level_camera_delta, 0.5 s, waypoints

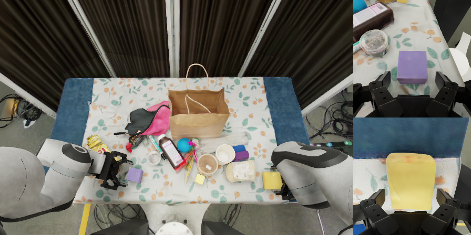R 370 847 73, -21 98 0, 1 1 -100, 85. L -224 826 98, 63 77 -13, -19 -1 -98, 75. Camera 874, -3 92 38, 100 3 0

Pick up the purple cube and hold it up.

R500500500500498499499 L503505499501501500496
